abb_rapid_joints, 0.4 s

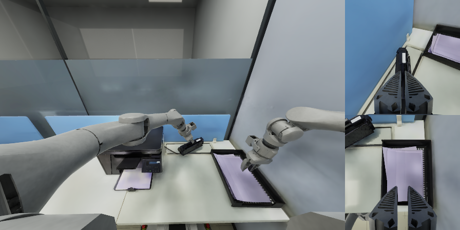R joints 77 -88 -167 -107 121 -56 -34, 253 -426 151, 14 0 -99, -1 -100 0, 35. L joints -2 -1 90 -42 -56 41 -19, 531 -150 117, 34 -42 -84, -86 -49 -10, 9. Base. Camera -120 25 714, 89 0 -46, 0 -100 0
T_ROB_R: MoveAbsJ [76.9,-88.0,-167.4,-107.2,121.3,-55.6,-33.8], vmax, fine, tool0;
T_ROB_R: g_MoveTo 35.4;
T_ROB_L: MoveAbsJ [-2.5,-1.2,90.5,-41.9,-56.1,41.0,-18.6], vmax, fine, tool0;
T_ROB_L: g_MoveTo 9.4;
Set_base [0.0,0.0,0.0];

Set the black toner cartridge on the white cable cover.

T_ROB_R: g_MoveTo 36.4;
T_ROB_L: MoveAbsJ [-1.5,-2.8,91.1,-38.5,-55.2,39.1,-19.8], vmax, fine, tool0;
T_ROB_L: g_MoveTo 0.0;
Set_base [-0.2,-0.3,0.0];
